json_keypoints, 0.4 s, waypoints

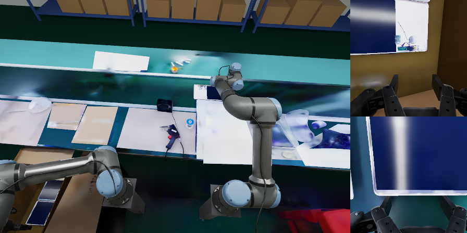R 827 -380 -3, 4 2 -100, 100 1 4, 80. L -212 919 -247, 1 -33 -95, 3 -94 33, 58. Camera -186 -10 1079, 57 2 -82, 7 -100 2
{"right": {"points": [821.5, -381.9, 116.9, 777.0, -380.4, -5.1, 876.5, -379.2, -0.7]}, "left": {"points": [-213.3, 957.9, -133.6, -211.2, 882.0, -234.3, -213.2, 955.3, -259.6]}}

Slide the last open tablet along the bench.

{"right": {"points": [821.2, -353.3, 117.7, 776.9, -351.6, -4.4, 876.4, -350.6, 0.1]}, "left": {"points": [-213.2, 953.8, -105.5, -211.0, 875.9, -205.5, -213.1, 953.0, -232.3]}}
